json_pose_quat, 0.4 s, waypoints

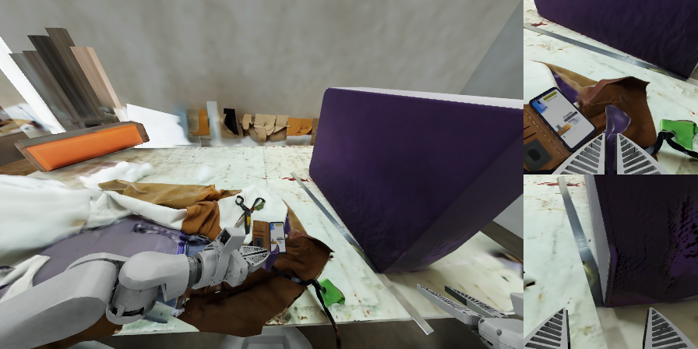R 227 -498 182, 77 -1 -64, -3 -100 -2, 74. L 320 14 215, 46 -65 -60, -76 -64 11, 8. Base. Camera 57 24 711, 83 0 -55, 0 -100 0
{"right": {"position": [0.227, -0.498, 0.182], "rotation": [0.004, -0.905, 0.018, -0.424], "gripper": 0.074}, "left": {"position": [0.320, 0.014, 0.215], "rotation": [0.234, 0.821, -0.353, 0.382], "gripper": 0.008}, "base": [0.000, 0.000, 0.000]}

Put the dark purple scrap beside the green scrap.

{"right": {"position": [0.223, -0.534, 0.197], "rotation": [-0.014, -0.900, 0.033, -0.435], "gripper": 0.071}, "left": {"position": [0.310, -0.032, 0.206], "rotation": [0.245, 0.816, -0.374, 0.366], "gripper": 0.002}}
